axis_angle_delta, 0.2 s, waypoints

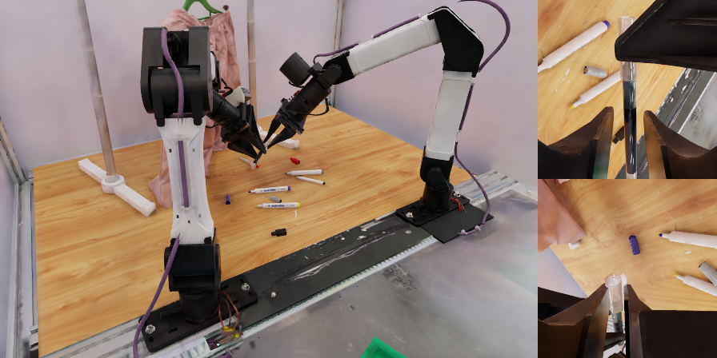R 303 -10 133, 44 48 -76, -52 -56 -65, 13. L 270 41 137, -12 -70 -70, -55 -54 64, 26. Camera -422 409 532, 74 -43 -52, -50 -86 0

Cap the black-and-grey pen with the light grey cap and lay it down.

right position: -0.1 -0.3 -0.1; rotation: -0.92 0.26 0.30 0.2; gripper: 0.0
left position: 0.0 1.4 1.3; rotation: 0.31 -0.55 -0.78 0.7; gripper: 2.6
